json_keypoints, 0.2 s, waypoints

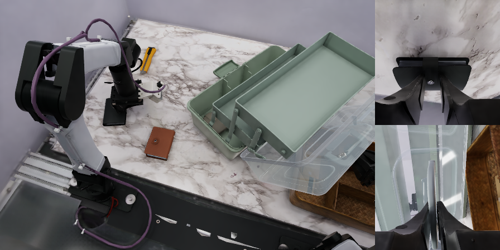R 263 -316 153, 87 46 -17, -12 -15 -98, 7. L 276 367 36, -1 -1 -100, -92 -38 1, 20. Camera -119 0 714, 49 16 -85, 30 -95 -1
{"right": {"points": [158.9, -371.5, 174.3, 264.8, -313.9, 166.8, 261.6, -317.9, 140.0]}, "left": {"points": [276.7, 367.6, 156.3, 257.4, 359.3, 36.5, 294.0, 374.3, 36.1]}}

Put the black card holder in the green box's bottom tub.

{"right": {"points": [158.4, -370.3, 174.5, 263.9, -313.4, 163.4, 261.6, -316.4, 143.8]}, "left": {"points": [284.1, 361.4, 216.9, 271.5, 352.7, 97.0, 297.2, 365.9, 96.8]}}
